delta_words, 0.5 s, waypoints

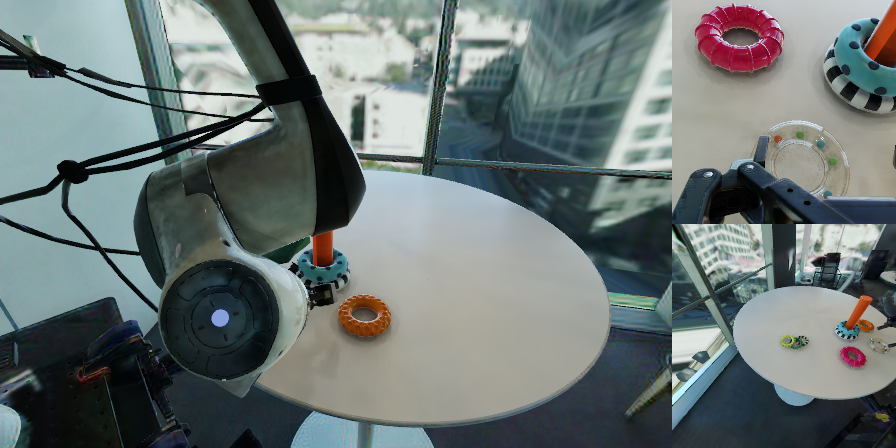R -73 366 411, -2 63 77, 98 -15 14, 88. Camera 417, 0 48 88, 100 -1 0

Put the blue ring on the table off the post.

R right 16 up 26 away 15 tipaway 2 ccw 22 tipright 29 close 51
